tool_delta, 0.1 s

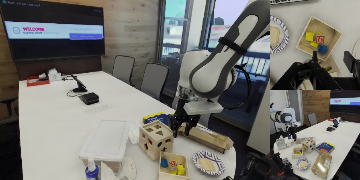R 201 394 532, -3 100 -4, -96 -4 -27, 53. Camera 637, 1 35 94, 100 -2 0

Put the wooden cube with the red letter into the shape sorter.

R486497538501499503501
